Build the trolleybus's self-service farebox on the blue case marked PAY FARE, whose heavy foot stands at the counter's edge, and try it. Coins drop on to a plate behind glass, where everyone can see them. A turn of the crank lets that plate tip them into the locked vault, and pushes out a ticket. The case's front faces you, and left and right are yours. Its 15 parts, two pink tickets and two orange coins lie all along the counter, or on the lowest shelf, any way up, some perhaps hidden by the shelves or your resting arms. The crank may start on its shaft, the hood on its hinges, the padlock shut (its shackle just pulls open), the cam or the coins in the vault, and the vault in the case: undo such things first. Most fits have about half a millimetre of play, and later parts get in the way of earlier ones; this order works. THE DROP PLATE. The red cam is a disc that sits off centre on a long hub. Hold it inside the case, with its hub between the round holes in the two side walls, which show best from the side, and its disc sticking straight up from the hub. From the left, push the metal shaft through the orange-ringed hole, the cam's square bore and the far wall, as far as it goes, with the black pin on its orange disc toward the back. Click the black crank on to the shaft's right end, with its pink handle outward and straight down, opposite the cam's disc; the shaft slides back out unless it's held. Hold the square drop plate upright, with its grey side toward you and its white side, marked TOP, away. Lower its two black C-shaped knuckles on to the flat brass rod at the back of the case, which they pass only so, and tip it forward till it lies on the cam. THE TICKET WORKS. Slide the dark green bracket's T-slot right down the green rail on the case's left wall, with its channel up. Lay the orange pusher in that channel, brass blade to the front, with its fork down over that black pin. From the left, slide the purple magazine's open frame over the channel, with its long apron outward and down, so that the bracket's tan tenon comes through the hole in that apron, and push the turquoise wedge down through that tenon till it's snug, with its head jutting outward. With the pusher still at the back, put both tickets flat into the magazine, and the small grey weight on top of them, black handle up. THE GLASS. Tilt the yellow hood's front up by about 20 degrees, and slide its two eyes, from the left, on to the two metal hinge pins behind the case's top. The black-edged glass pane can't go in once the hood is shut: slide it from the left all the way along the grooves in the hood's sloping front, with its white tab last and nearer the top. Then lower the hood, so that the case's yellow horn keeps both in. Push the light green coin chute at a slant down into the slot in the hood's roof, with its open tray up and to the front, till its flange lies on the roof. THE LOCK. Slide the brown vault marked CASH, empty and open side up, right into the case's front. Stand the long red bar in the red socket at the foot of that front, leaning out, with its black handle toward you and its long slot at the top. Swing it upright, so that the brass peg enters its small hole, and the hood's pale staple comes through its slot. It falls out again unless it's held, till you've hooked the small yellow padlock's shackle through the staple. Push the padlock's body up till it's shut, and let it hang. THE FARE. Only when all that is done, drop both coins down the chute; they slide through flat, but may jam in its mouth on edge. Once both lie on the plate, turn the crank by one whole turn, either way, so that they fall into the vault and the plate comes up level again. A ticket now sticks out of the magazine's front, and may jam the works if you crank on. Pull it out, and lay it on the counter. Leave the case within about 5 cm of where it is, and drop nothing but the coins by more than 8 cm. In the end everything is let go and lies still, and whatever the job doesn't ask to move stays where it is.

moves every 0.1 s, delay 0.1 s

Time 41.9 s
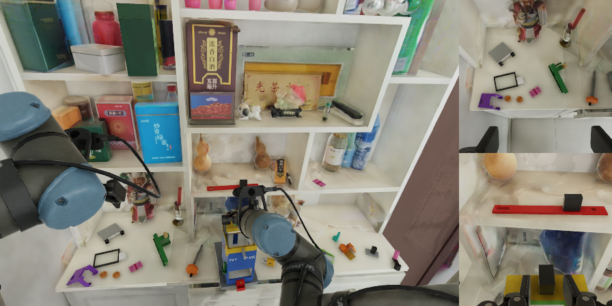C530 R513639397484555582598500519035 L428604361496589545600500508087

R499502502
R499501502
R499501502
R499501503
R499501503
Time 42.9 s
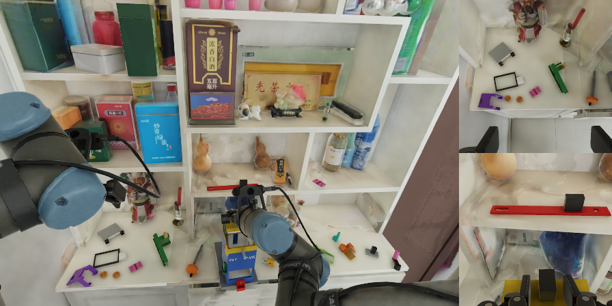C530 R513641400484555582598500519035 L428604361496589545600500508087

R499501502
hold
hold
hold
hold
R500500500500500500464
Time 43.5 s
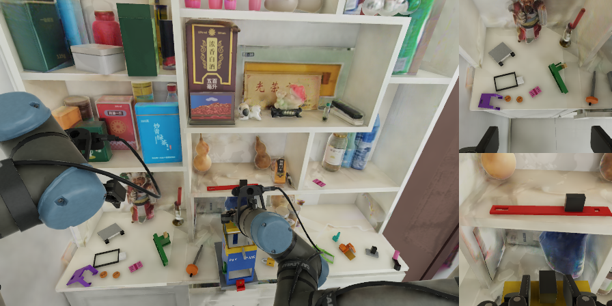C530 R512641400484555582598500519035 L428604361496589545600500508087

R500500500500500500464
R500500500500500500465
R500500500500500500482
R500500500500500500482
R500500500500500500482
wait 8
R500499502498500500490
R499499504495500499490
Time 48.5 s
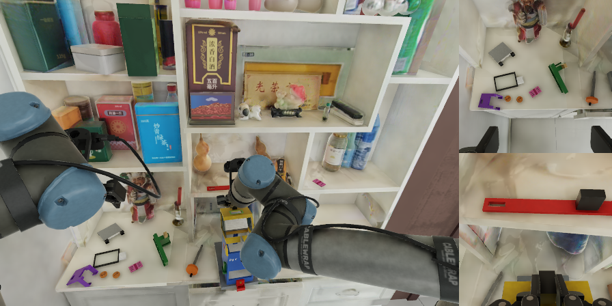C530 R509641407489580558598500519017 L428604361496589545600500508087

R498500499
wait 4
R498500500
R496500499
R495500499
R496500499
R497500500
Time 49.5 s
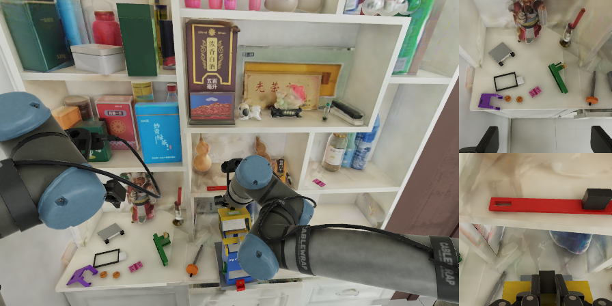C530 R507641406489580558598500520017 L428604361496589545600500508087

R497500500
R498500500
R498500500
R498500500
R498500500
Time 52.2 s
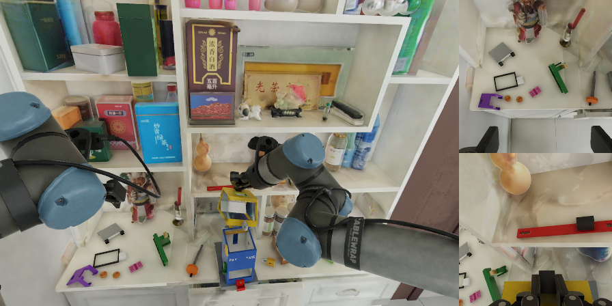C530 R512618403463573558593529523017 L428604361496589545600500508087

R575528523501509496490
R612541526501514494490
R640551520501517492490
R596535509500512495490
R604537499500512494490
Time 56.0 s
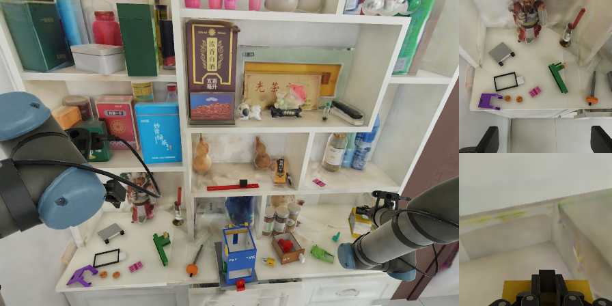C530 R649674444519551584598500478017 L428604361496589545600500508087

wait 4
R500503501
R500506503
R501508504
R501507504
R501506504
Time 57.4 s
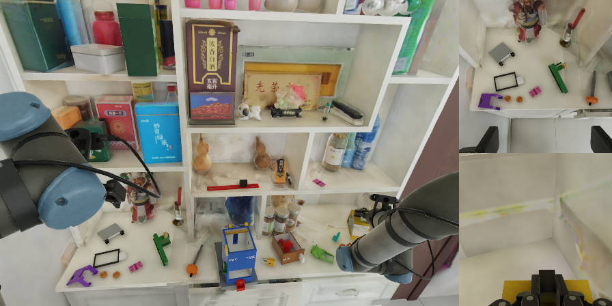C530 R650678445519550584598500478017 L428604361496589545600500508087

R500505502
R500504502
R500504502
R500504502
R500503502
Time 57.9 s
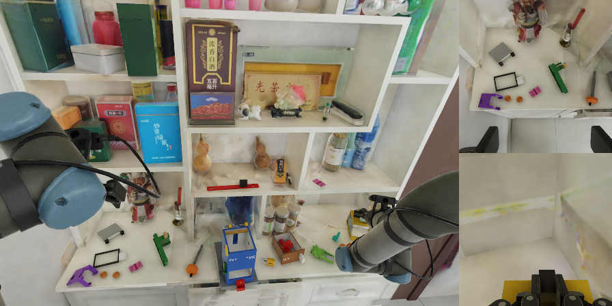C530 R650680446519550584598500478017 L428604361496589545600500508087

R500502502
R500503501
R500504501
R500504500
R500503500
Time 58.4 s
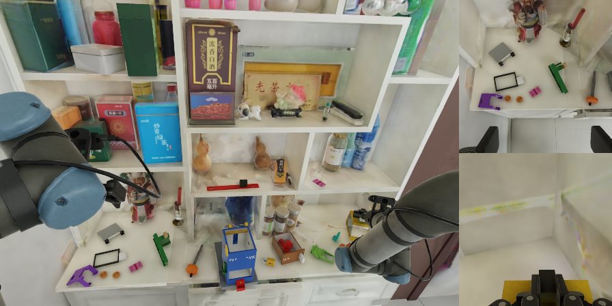C530 R650681446519550584598500478017 L428604361496589545600500508087

R500503500
R500505500
R500505500
R499504500
R499502501
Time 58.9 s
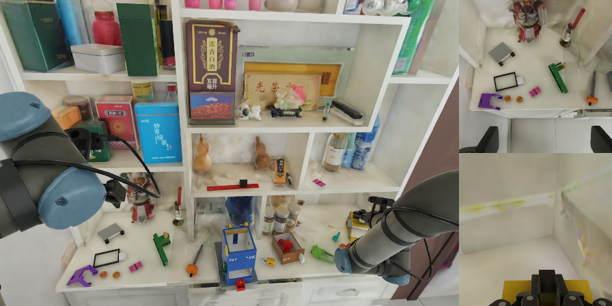C530 R650682446519550584598500478017 L428604361496589545600500508087

hold
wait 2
R500501500499500500516
R500501500499500500516
R500501500499500500516
R500499500500500500509
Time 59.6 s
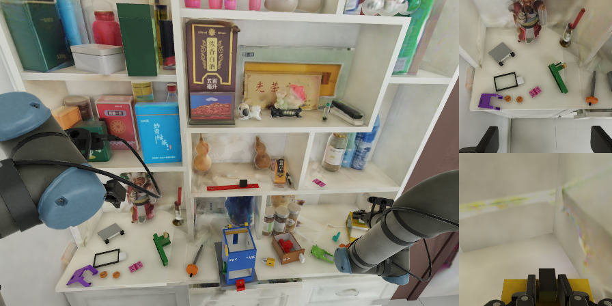C530 R650683446519551584598500478029 L428604361496589545600500508087

hold
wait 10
R499496494499503504500
R496487479496510512500
R494481464494517518500
R495482465495516516500
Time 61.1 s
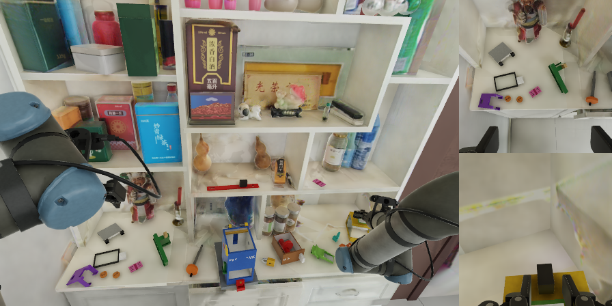C530 R649680442520556581595507471033 L428604361496589545600500508087

R498492481498509508500
R499498495499502502500
hold
hold
hold
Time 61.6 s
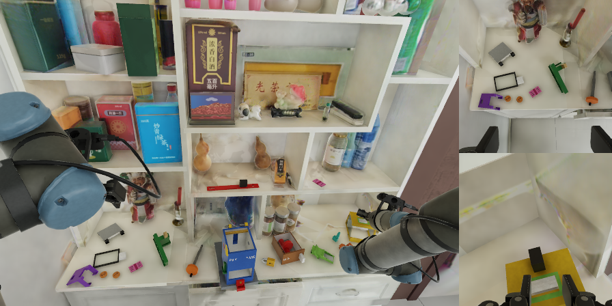C530 R648677435523561576590516460033 L428604361496589545600500508087

R495499501500500502500
R484499501499500507500
R467498500497501513500
R450497496494501519500
R437495491491502523500
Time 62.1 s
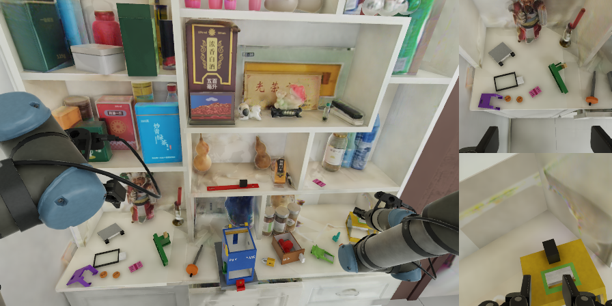C530 R641676435517565574588524459033 L428604361496589545600500508087

R429495483488503526500
R425493476486505527500
R427493469484507527500
R432492463483508525500
R439492461482508521500
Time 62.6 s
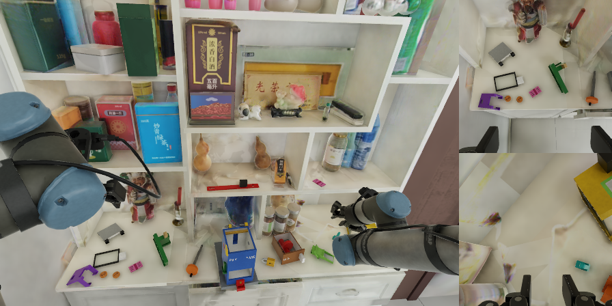C530 R609674425492581558570546446033 L428604361496589545600500508087

R450492462484507517500
R463494469487506513500
R477496480492504508500
R490499490496502503500
R498500497
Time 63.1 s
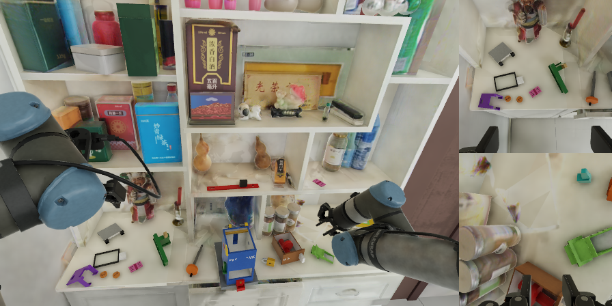C530 R591671411478588542554547430033 L428604361496589545600500508087

hold
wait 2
R495505502496502502500
R481515506487507506500
R464528511476514510500
R451537511468520512500
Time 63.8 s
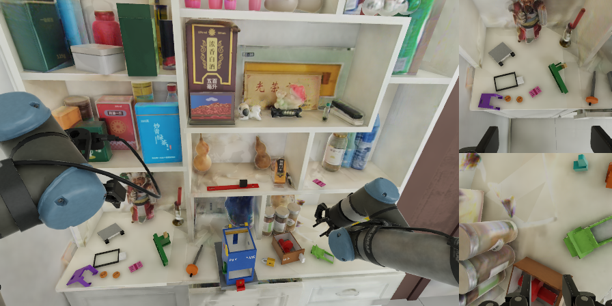C530 R587674411476591534548542423033 L428604361496589545600500508087

R448540509465523511500
R454535505467521508500
R469524503477515504500
R485511501489507502500
R496504500497502500500
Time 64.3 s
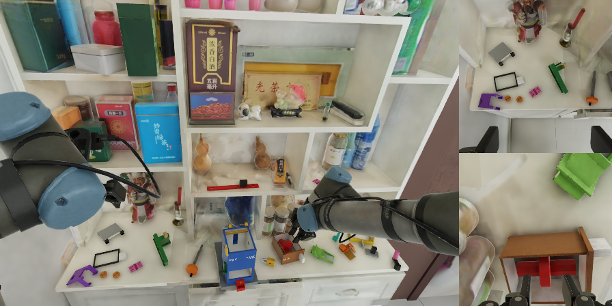C530 R568688414470595499518505402033 L428604361496589545600500508087

hold
hold
hold
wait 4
R499503500500500500496
R498506500
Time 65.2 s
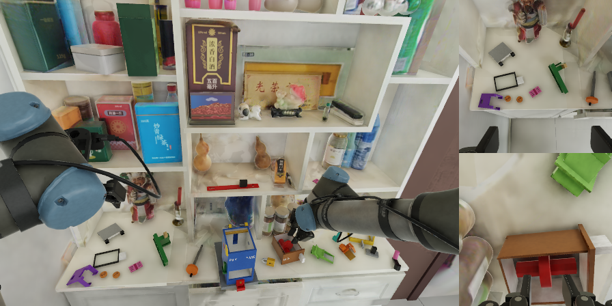C530 R567689414470595498517503402033 L428604361496589545600500508087

R497508500
R498508499
R498507499
R498507499
R498506499
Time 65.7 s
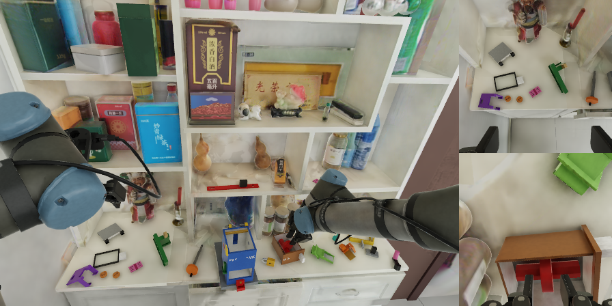C530 R566691414470595498517503402030 L428604361496589545600500508087

R499506499
R500504499
R500504499
R499503499
R499504499
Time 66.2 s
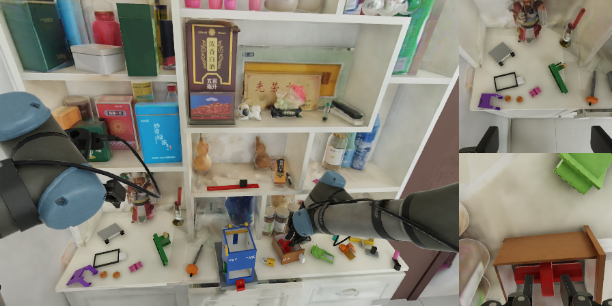C530 R566693414470595498517503402030 L428604361496589545600500508087

R499504499
R500504499
R500504499
R500503499
R499503499
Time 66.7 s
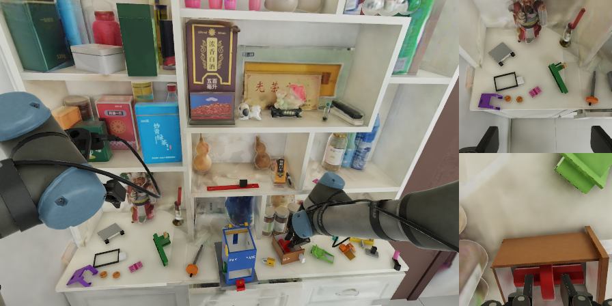C530 R565695414470595498517503402030 L428604361496589545600500508087

R499503499
R499504499
R500504499
R500504499
R500503499
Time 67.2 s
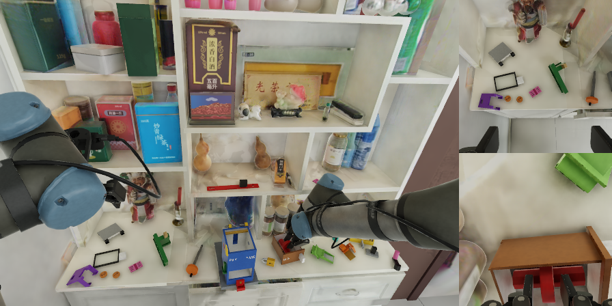C530 R565696414470595498517503402030 L428604361496589545600500508087

R500502499
hold
hold
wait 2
R500501500501500500470
R500501500501500500470
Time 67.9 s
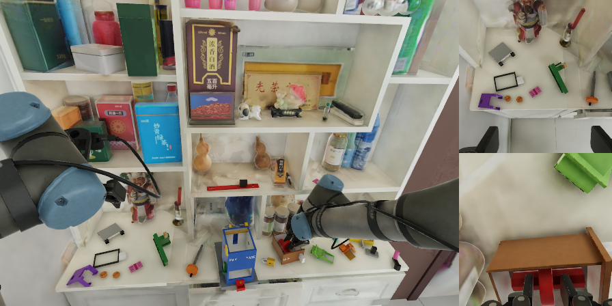C530 R565696414470595498517503402029 L428604361496589545600500508087

R500500500500500500470
R500499500500500500486
R500499500500500500486
R500500501500500500486
hold
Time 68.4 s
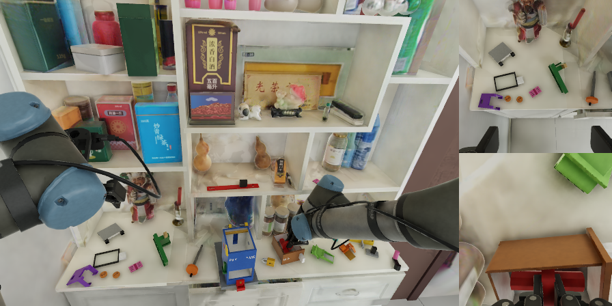C530 R565697414470595498517503402013 L428604361496589545600500508087

hold
hold
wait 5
R500494499
R500488499
R500482499
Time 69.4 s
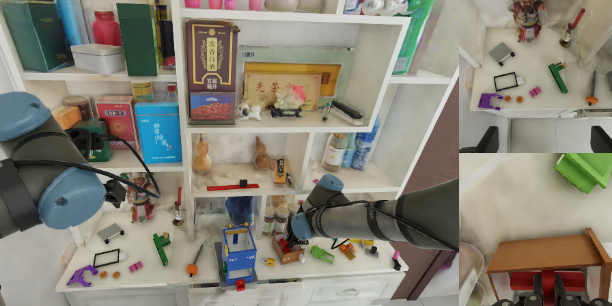C530 R565696413470595497517503402013 L428604361496589545600500508087

R500481500
R500483500
R500483500
R500483500
R500481499
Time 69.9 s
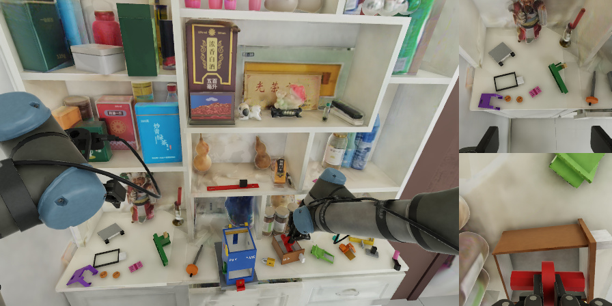C530 R565689413470595497517503402013 L428604361496589545600500508087

R501481499
R501484500
R500490501
R499496501
R499498500
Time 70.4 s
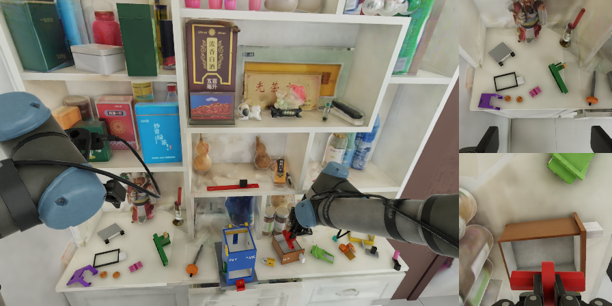C530 R565683413470595497517503402013 L428604361496589545600500508087

R499498500
R499498500
R500498500
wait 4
L500504503
L499514513500501498500
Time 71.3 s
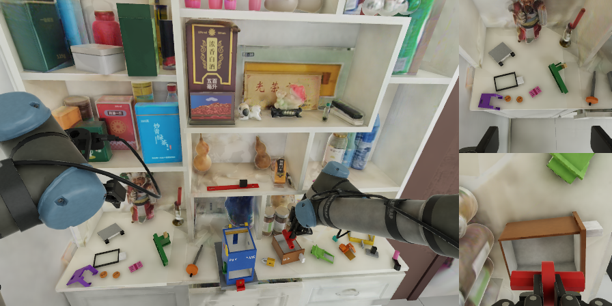C530 R565683413470595498517503402013 L428604361496589545600500508087

L498531525500502495500
L500549537501504491500
L506565544501505489500
L514578547500505488500
L525588545499505487500
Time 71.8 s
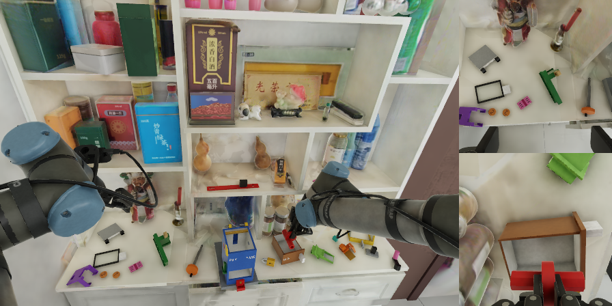C530 R565683413470595498517503402013 L428623375508588546599489503087

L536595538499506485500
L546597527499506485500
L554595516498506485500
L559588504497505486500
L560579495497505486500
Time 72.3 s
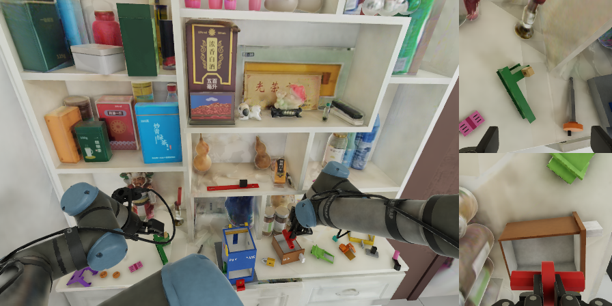C530 R565683413470595498517503402013 L446665389532584543594468494087

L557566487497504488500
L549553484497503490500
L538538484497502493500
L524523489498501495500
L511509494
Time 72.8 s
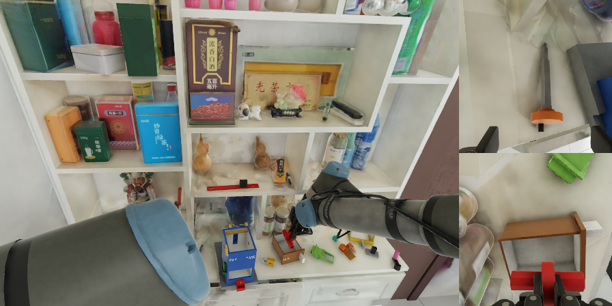C530 R565683413470595498517503402013 L469691384547580538588452491087

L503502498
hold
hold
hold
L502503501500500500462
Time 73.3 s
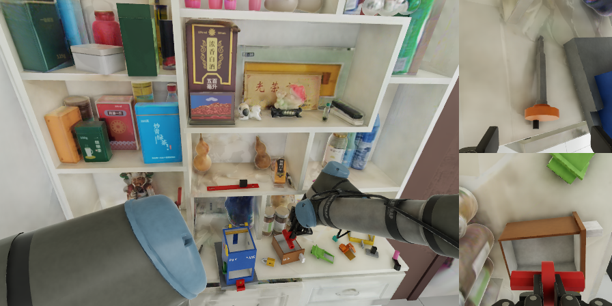C530 R565683413470595498517503402013 L470692384548579537587451491087

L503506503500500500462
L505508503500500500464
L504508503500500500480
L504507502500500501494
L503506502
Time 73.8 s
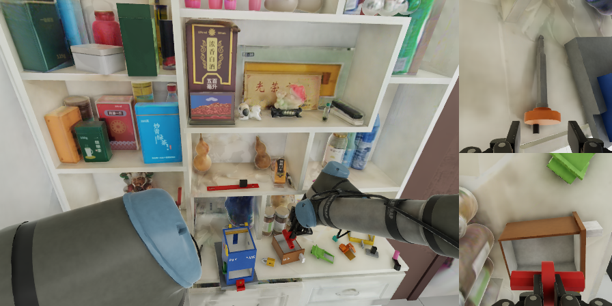C530 R565683413470595498517503402013 L472695385548579538587451491049

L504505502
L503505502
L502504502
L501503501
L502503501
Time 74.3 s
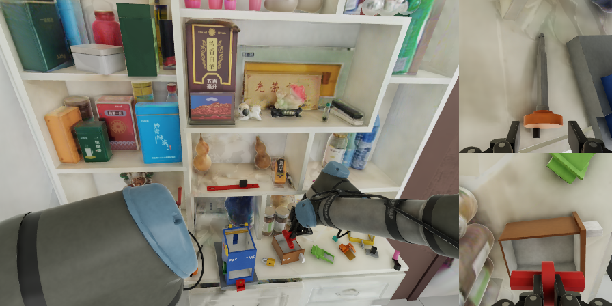C530 R565683413470595498517503402013 L473697385548579537587452491049

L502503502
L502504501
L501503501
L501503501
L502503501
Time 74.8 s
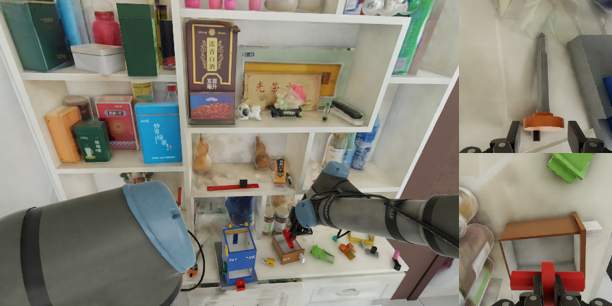C530 R565683413470595498517503402013 L474698386548579538587452491049

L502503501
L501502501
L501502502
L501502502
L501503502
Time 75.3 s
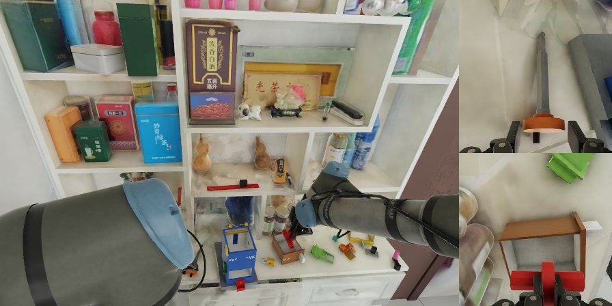C530 R565683413470595498517503402013 L474699386548579537587452491049

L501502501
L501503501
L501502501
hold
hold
